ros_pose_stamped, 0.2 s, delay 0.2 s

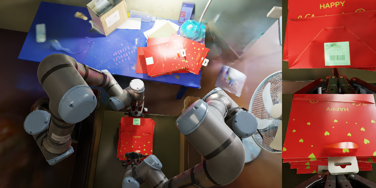R -157 38 52, 37 -1 -93, -4 -100 -1, 0. L 99 23 46, -31 1 -95, 5 100 0, 0. Camera -155 -7 1258, 31 1 -95, 1 -100 0
right_pose: {position: {x: -0.1569, y: 0.0376, z: 0.0517}, orientation: {x: 0.982, y: -0.022, z: 0.187, w: 0.001}}
right_gripper: {position: 0.0000}
left_pose: {position: {x: 0.0994, y: 0.0233, z: 0.0461}, orientation: {x: -0.023, y: -0.988, z: -0.001, w: 0.155}}
left_gripper: {position: 0.0000}

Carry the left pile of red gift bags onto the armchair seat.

right_pose: {position: {x: -0.1540, y: 0.0385, z: 0.0410}, orientation: {x: 0.981, y: -0.031, z: 0.191, w: 0.003}}
left_pose: {position: {x: 0.0925, y: 0.0214, z: 0.0355}, orientation: {x: -0.033, y: -0.987, z: -0.003, w: 0.160}}
